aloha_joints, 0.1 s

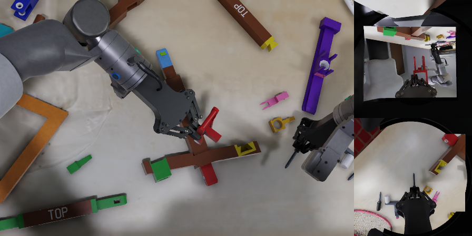R joints 99 52 -125 -100 8 -15 62, 330 -218 47, -20 15 -97, 57 82 1, 14. L joints -93 37 124 -77 103 30 76, 319 39 178, -54 -77 -34, 81 -58 3, 5. Camera 178 198 848, 24 -18 -96, 1 -98 18
[-1.619, 0.654, 2.169, -1.352, 1.796, 0.523, 1.331, 0.07, 1.728, 0.911, -2.185, -1.741, 0.145, -0.262, 1.081, 0.20]

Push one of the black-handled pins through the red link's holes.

[-1.664, 0.596, 2.180, -1.394, 1.892, 0.516, 1.302, 0.00, 1.737, 0.954, -2.173, -1.832, 0.187, -0.109, 1.042, 0.00]
